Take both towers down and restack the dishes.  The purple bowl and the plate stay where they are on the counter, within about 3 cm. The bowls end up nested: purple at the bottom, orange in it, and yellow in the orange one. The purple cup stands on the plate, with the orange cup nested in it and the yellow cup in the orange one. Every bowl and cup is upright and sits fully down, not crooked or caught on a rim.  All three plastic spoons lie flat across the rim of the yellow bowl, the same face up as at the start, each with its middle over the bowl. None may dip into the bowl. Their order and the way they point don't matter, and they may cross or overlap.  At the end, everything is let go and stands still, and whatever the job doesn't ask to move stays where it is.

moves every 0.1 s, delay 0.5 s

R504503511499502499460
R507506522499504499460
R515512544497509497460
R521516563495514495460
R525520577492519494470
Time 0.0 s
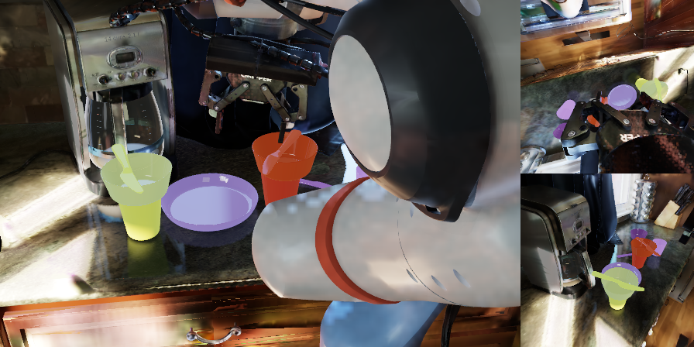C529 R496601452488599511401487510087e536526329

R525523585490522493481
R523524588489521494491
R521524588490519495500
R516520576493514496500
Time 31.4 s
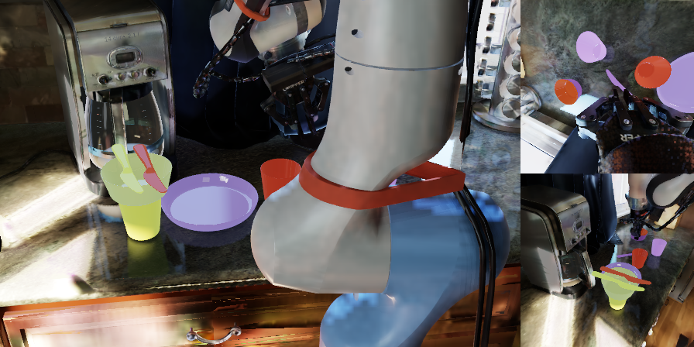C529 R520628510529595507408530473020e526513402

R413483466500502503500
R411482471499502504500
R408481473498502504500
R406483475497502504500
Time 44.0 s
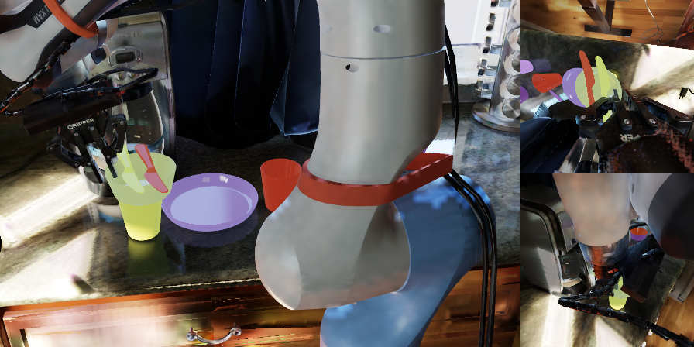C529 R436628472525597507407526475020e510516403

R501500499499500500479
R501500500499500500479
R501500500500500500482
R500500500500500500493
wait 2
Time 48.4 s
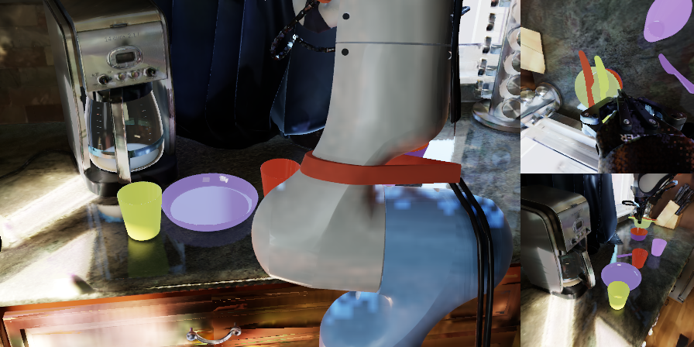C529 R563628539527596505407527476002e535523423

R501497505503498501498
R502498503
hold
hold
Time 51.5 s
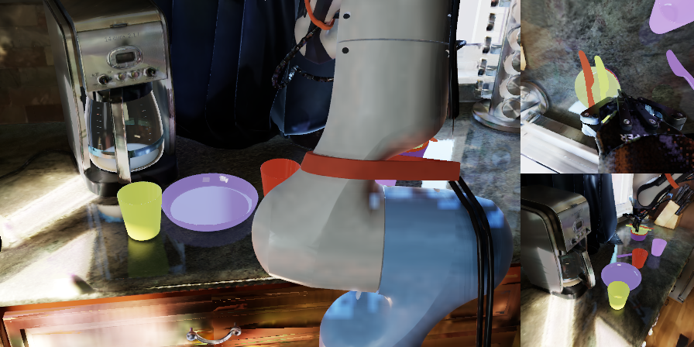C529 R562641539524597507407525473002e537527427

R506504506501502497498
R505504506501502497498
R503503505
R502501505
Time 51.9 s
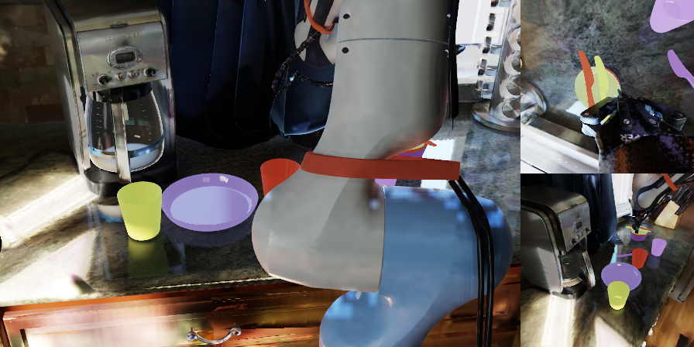C529 R561643539523597507407524472002e537527428

R500499504
R500498503
hold
hold
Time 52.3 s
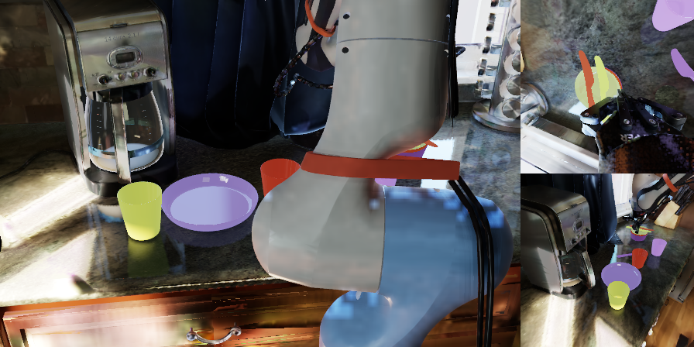C529 R563644540525597507407526474002e537528429

hold
hold
hold
hold
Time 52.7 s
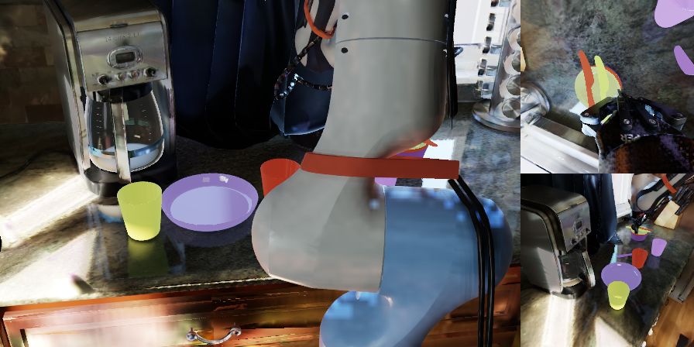C529 R563644541526596507407527475002e536528430

hold
hold
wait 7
R500500500500500500519
R500500500500500500519
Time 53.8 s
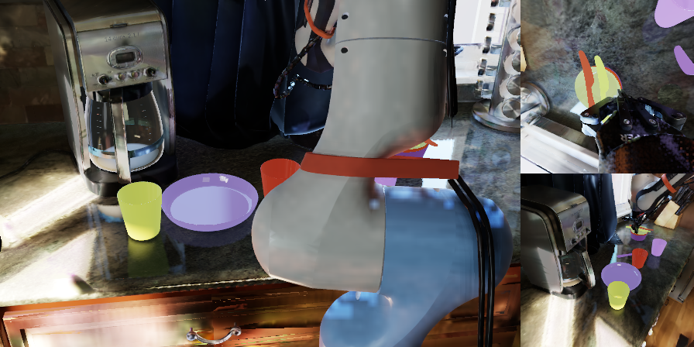C529 R563644541526596507407527475002e536528430

R500500500500500500517
R500500500500500500507
hold
hold
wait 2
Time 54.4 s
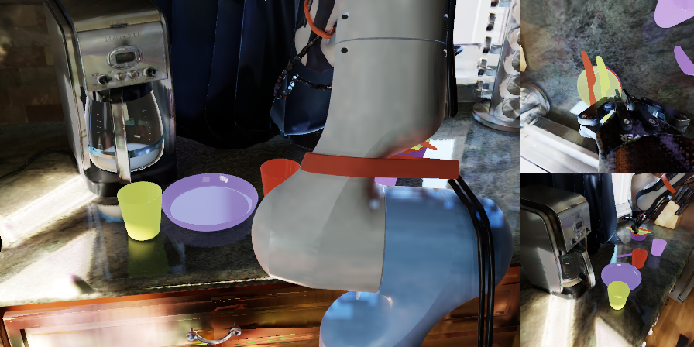C529 R563644541526596507407527475017e536528430

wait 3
R500490500
R500479499
R498472494
R495468487499499502500
R489470473499499503500
R484474460499499505500
R477481442498498507500
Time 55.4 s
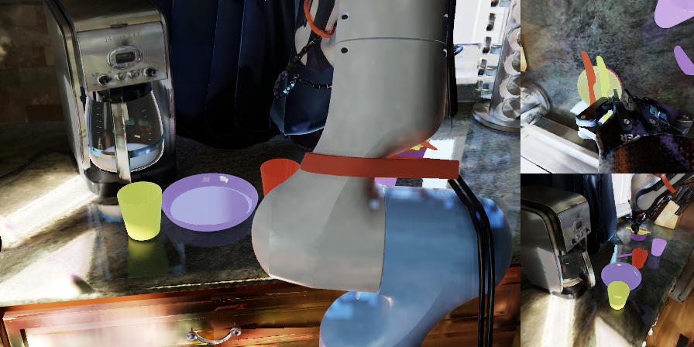C529 R563644541526596507407527475021e536528429

R473485428498498509500
R470488415498498510500
R468489407498498511500
R468489407499498511500
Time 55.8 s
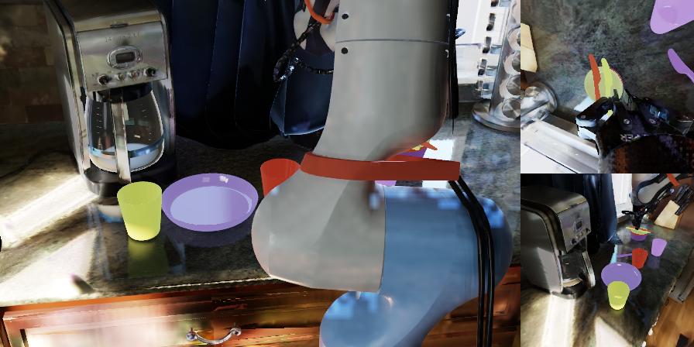C529 R563636539527596506407528476021e536525425

R469490409500498510500
R474491424501498508500
R478493438502498506500
R485496460503498504500
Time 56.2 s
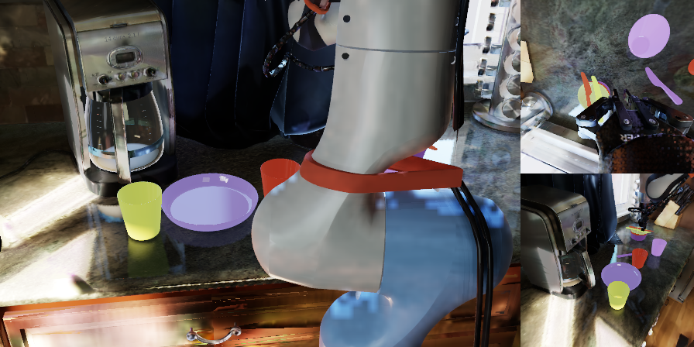C529 R557632523522597503406522476021e534518413

R489498477503498503500
R492500489503498503500
R493501495503498503500
R494501498503498503500
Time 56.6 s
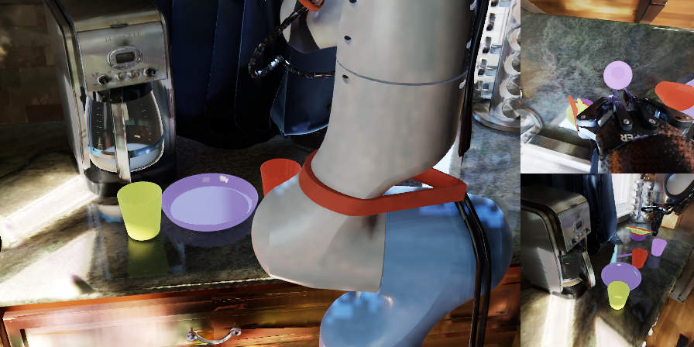C529 R549629500515599500404515475021e532511395

R494501499503498503500
R495500498503498503500
R497499498502499502500
R500499498
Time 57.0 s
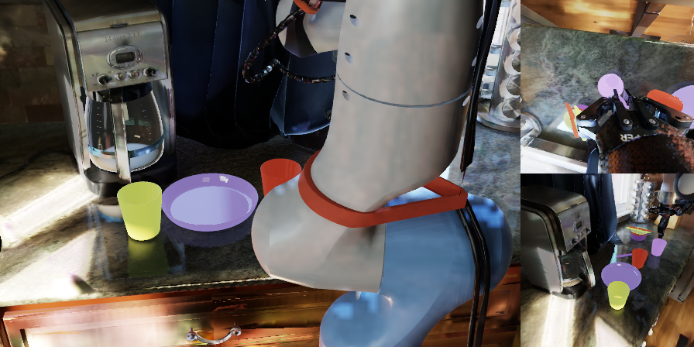C529 R548628493515599500404514475021e531510386

R501499499
hold
hold
hold
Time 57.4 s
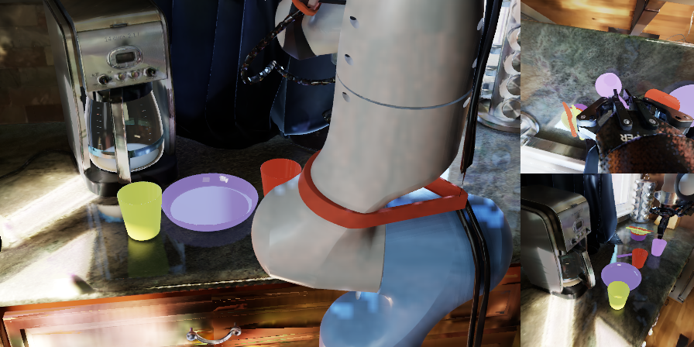C529 R546629493513599502404513474021e531510385

hold
hold
hold
hold
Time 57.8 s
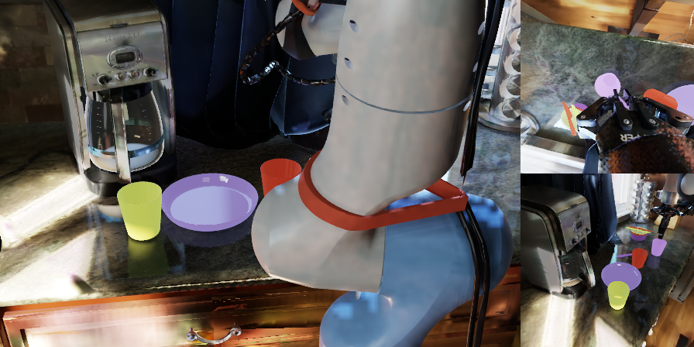C529 R546628492512599503404512474021e530509384

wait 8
R500499502
R500499502
R500499502
R500506501500500500513
R500513500500500500513
R500520499500500500511
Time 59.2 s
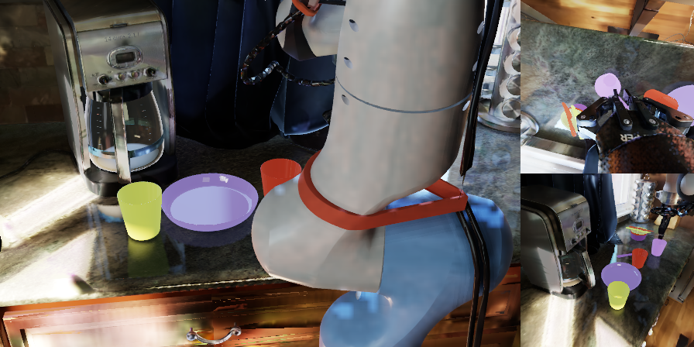C529 R546629492512599503404512474021e530510384

R500525497
R500524496
R500520495
R501516496
R501513496
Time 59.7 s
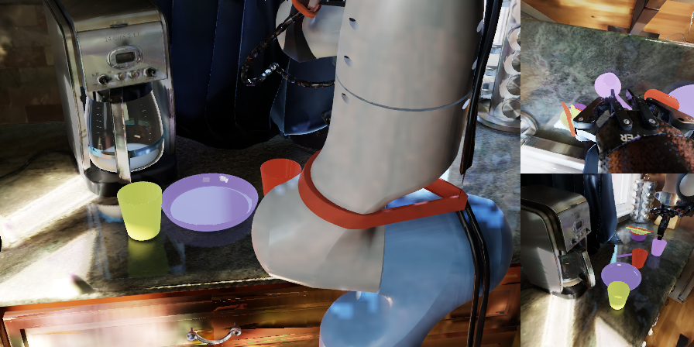C529 R546630493512599503404512474033e531510385

R501513496
R501513495
R502510495
R502506495
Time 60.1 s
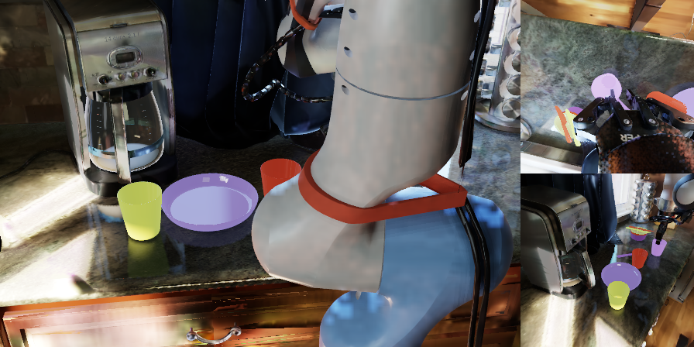C529 R546636493511599503404511473034e531510389

R502503495
R502501495
R502501495
R502501495
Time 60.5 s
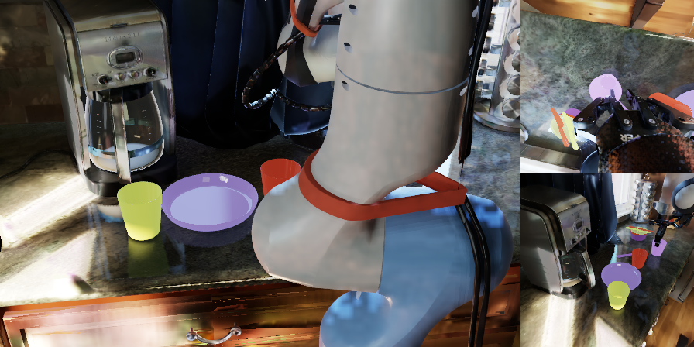C529 R545640493510599503404511473034e531510392

R502500496
R502499496
R501498497
R500498498
R500497499
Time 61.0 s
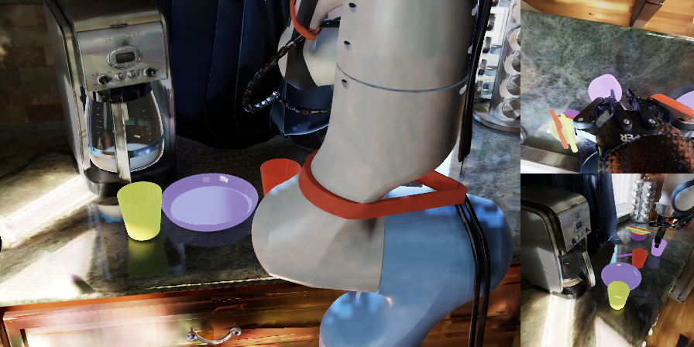C529 R545641493510599503404511473034e532511393

R500497499
R500498499
hold
hold
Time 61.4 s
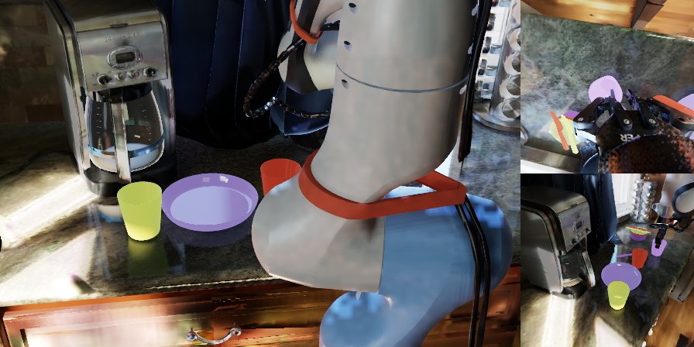C529 R546642492512599503404512474034e532511392

hold
hold
hold
R500500501500500500466
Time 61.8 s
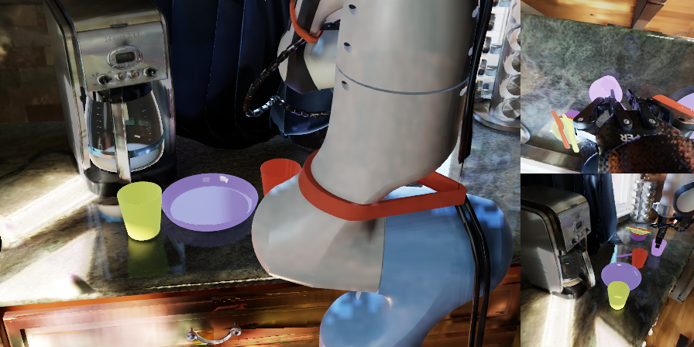C529 R546641492512599503404512474034e531510392

R500500501500500500466
R500500501500500500469
R500500501500500500479
R500500501500500500490
R500500501
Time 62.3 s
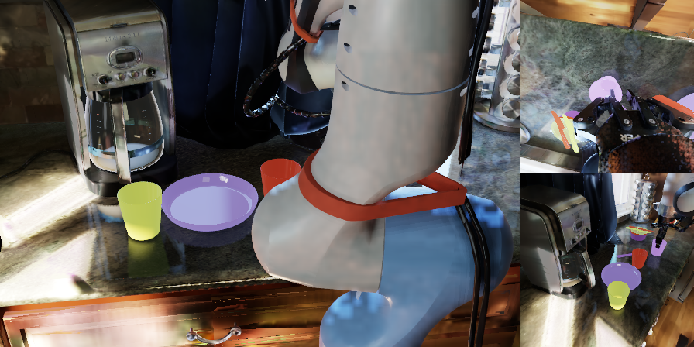C529 R546641492512599503404512474032e531510391

hold
R500500501
R500500501
R500500501
